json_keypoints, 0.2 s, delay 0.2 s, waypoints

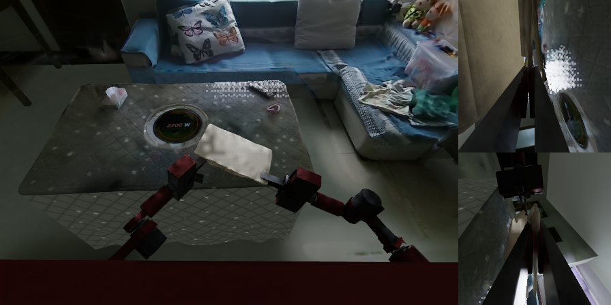R 462 -111 133, 34 92 19, 7 -22 97, 4. L 540 84 129, 81 -59 -7, 5 19 -98, 3. Base. Head 0 52. Camera 94 0 722, 62 0 -78, 1 -100 0
{"right": {"points": [421.6, -222.2, 110.0, 461.0, -108.8, 121.0, 462.7, -114.2, 144.3]}, "left": {"points": [443.1, 154.7, 137.9, 540.6, 86.5, 118.3, 539.4, 82.2, 140.7]}, "base": [0.0, 0.0, 0.000], "head": [0.000, 0.905]}

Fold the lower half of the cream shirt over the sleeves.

{"right": {"points": [437.6, -227.5, 111.4, 477.2, -114.5, 124.3, 478.7, -119.0, 143.8]}, "left": {"points": [460.8, 148.6, 136.6, 558.3, 80.3, 118.4, 557.1, 76.3, 138.9]}, "base": [0.0, 0.0, -0.001]}
